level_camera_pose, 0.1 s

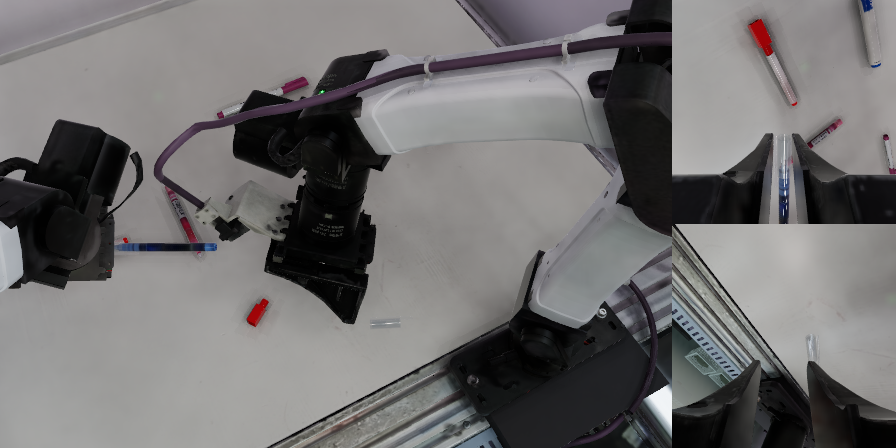R 8 631 277, -17 93 -32, 12 34 93, 38. L -277 624 333, -44 82 37, -2 -42 91, 14. Camera 718, 0 86 50, 100 0 0
R502658319483593468512534593038 L431656333456582537498458591014

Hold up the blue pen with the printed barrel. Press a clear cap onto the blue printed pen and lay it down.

R509665320496599490502510599038 L419658335451586512481476595000
